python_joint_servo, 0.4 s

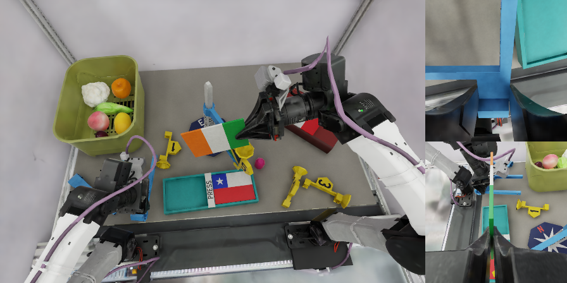R joints 26 74 83 -42 -64 -23, 208 -45 367, -7 97 -23, 99 4 -14, 4. L joints -18 44 37 -63 3 -10, 122 252 101, 30 -15 -94, -16 -98 11, 40. Camera -33 32 816, 45 -3 -89, -7 -100 -1
right.servo_j([0.456, 1.294, 1.457, -0.737, -1.117, -0.403])
right.gripper.move(0.004)
left.servo_j([-0.319, 0.771, 0.642, -1.095, 0.050, -0.176])
left.gripper.move(0.040)

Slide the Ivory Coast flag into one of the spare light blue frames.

right.servo_j([0.442, 1.326, 1.432, -0.643, -1.146, -0.300])
right.gripper.move(0.000)
left.servo_j([-0.356, 0.672, 0.665, -1.060, 0.074, 0.167])
left.gripper.move(0.000)
